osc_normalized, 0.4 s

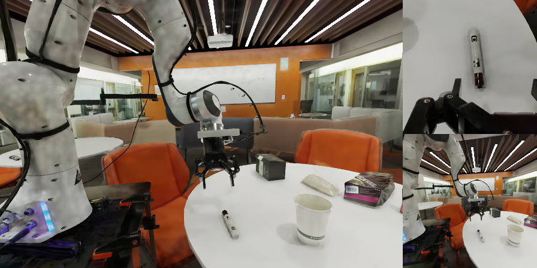R 443 62 92, -2 -56 -83, -100 8 -3, 88. Camera 312 -527 385, 13 97 -18, 99 -14 -4

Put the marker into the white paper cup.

[0.023, 0.033, -0.061, -0.016, 0.030, 0.073, -1.00]
